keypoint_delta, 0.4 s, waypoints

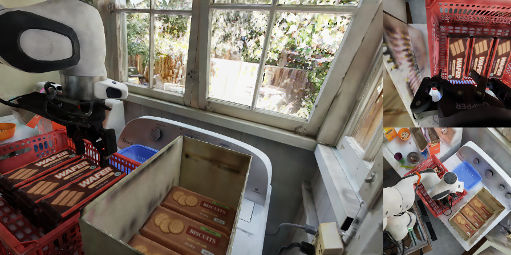R -224 288 411, -1 100 0, -88 -1 47, 88. Camera 482, 4 38 92, 99 -11 0

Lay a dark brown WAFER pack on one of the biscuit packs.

R486590507501499500502500502
